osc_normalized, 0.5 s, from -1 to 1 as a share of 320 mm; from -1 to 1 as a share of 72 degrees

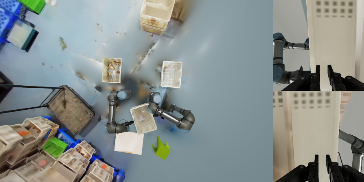R -356 -270 229, -39 92 0, -1 0 100, 20. L -496 57 227, 40 -92 0, 0 0 -100, 21. Camera 85 6 1641, -1 4 -100, 9 -100 -4

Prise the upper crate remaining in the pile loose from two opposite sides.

[0.000, -0.002, 0.094, 0.000, 0.000, 0.000, 0.55, 0.000, 0.000, 0.095, 0.000, 0.000, 0.000, 0.54]
